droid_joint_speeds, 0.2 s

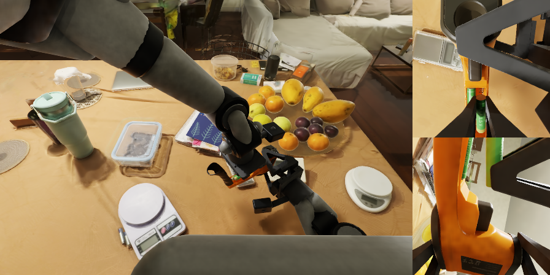R joints 50 18 9 -146 -96 -34 4, 407 -100 151, 87 50 0, -12 20 97, 72. L joints -99 17 -110 -103 104 25 9, 373 -42 154, 16 -29 -94, -88 -48 0, 9. Torso joints 607. Base. Camera 63 59 591, 70 1 -71, 1 -100 0

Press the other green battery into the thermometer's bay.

[0.00, 0.00, 0.00, 0.00, 0.00, 0.00, 0.00, 0.65, -0.02, -0.08, -0.03, 0.05, 0.00, -0.06, 0.00, 1.00, 0.000, 0.000, 0.000, 0.00]
